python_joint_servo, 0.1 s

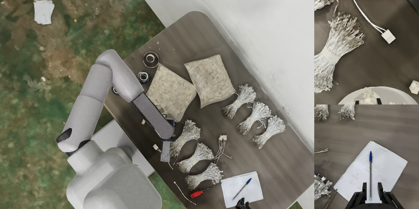R joints -23 36 42 -106 4 54 54, 372 -488 104, 64 10 -76, 14 -99 -1, 21. L joints -72 32 97 -118 24 48 -79, 316 47 68, 20 1 -98, -74 66 -14, 36. Camera 170 170 1222, 14 -2 -99, 78 -61 12
right.servo_j([-0.399, 0.626, 0.734, -1.856, 0.064, 0.940, 0.945])
right.gripper.move(0.021)
left.servo_j([-1.255, 0.564, 1.701, -2.066, 0.423, 0.833, -1.387])
left.gripper.move(0.036)

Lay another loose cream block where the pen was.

right.gripper.move(0.022)
left.servo_j([-1.219, 0.547, 1.726, -2.030, 0.439, 0.816, -1.342])
left.gripper.move(0.037)
